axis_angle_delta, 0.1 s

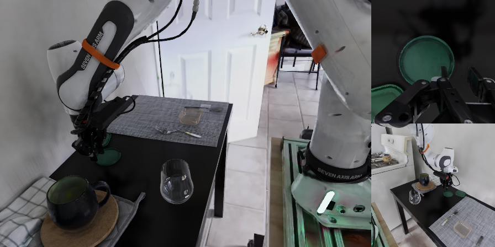R 645 21 49, -1 0 -100, 0 100 0, 33. Camera 171 507 542, 28 -79 -54, -95 -30 -5

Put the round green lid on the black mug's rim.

position: 0.1 0.1 -0.9; rotation: 0.67 0.09 -0.73 0.2
